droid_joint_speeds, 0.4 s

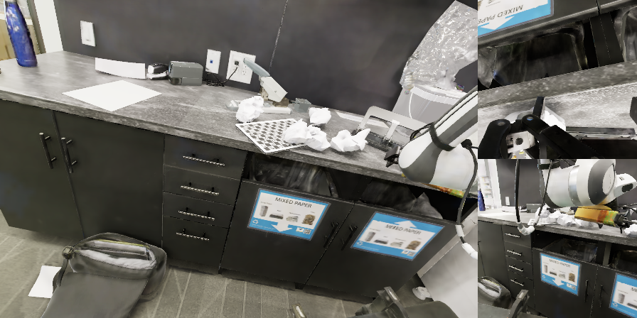R joints -26 20 -8 -141 -6 202 9, 533 -337 36, 54 -35 -77, 57 82 2, 88. Camera 35 370 368, 81 -25 -53, -18 -97 19

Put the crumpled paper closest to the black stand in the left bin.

[-0.17, -0.14, 0.01, 0.16, -0.09, -0.21, -0.02, 0.00]
